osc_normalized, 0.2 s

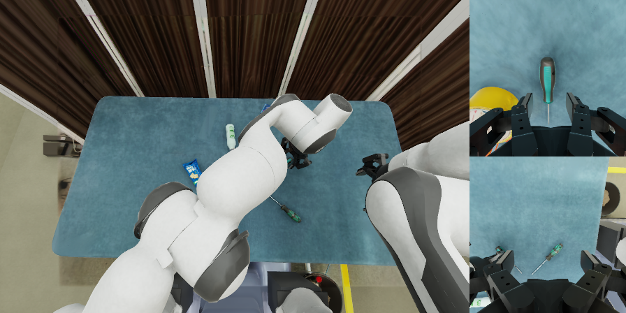R 350 -346 311, 0 0 -100, -100 -3 0, 85. L 516 -218 65, -16 22 -96, -80 -59 0, 43. Camera 242 -18 848, 34 1 -94, 2 -100 0

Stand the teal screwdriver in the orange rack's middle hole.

[0.000, 0.000, 0.000, 0.000, 0.000, 0.000, -1.00, -0.011, 0.020, -0.027, 0.000, 0.000, 0.000, -0.01]
